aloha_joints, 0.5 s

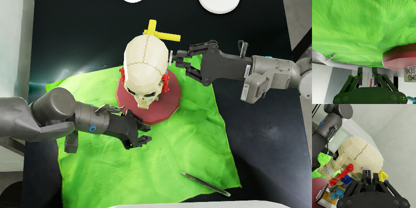R joints 51 54 -84 -86 15 -48 9, 411 -39 227, 19 98 -1, 69 -13 71, 15. L joints -78 47 122 -104 119 -12 19, 299 37 52, -3 -67 -74, 98 12 -15, 19. Camera 105 19 891, 30 -1 -95, -3 -100 0
[-1.359, 0.827, 2.129, -1.813, 2.076, -0.215, 0.324, 0.27, 0.891, 0.942, -1.469, -1.504, 0.267, -0.837, 0.152, 0.20]

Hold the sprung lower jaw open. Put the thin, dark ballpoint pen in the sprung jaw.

[-1.378, 0.772, 2.150, -1.837, 2.142, -0.245, 0.322, 0.28, 0.866, 0.976, -1.443, -1.503, 0.275, -0.868, 0.179, 0.23]
